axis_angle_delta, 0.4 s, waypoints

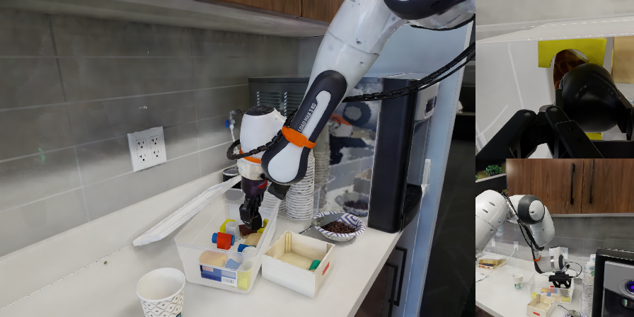R 649 -52 56, 21 -15 -97, -30 93 -21, 44. Camera 113 550 488, 67 -69 -29, -72 -69 -3

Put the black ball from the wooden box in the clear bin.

position: 1.2 -0.4 -1.3; rotation: -0.81 -0.59 0.07 0.8; gripper: 0.5
